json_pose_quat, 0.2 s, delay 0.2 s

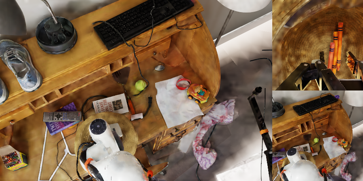R 583 -145 32, 0 0 -100, 91 42 -1, 40. Camera 255 -60 1403, 30 -27 -91, -66 -75 0
{"arm": {"position": [0.583, -0.145, 0.032], "rotation": [0.000, -0.539, -0.842, 0.003], "gripper": 0.040}}

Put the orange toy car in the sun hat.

{"arm": {"position": [0.582, -0.145, 0.032], "rotation": [0.002, -0.539, -0.842, 0.001]}}
